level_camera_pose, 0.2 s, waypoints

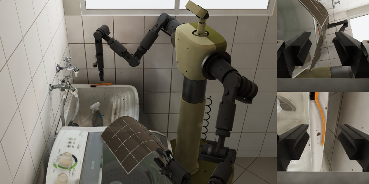R -254 1198 1945, 0 99 16, -8 -16 98, 47. L 90 1065 1050, -48 10 87, 18 -96 21, 38. Camera 1560, 0 56 83, 100 0 0
R436800736500599516492484598047 L523766513452510587518404521038

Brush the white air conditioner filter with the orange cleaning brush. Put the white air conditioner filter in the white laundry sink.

R437800736500599516493484598046 L523766512451510587517404521039
